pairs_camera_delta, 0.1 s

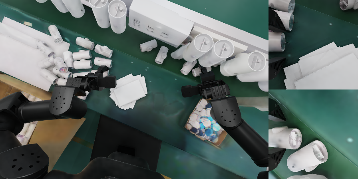R 383 -99 758, 27 -40 88, -34 -89 -31, 63. L -152 -79 749, 17 -30 94, 0 95 31, 61. Camera 764, 0 -8 -100

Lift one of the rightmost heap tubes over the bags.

R: position x=+0 y=+0 z=+0 rotation rx=+0.0 ry=+0.0 rz=-0.1 grip=+1 | L: position x=+0 y=-1 z=-1 rotation rx=-0.1 ry=+0.4 rz=+0.0 grip=-12
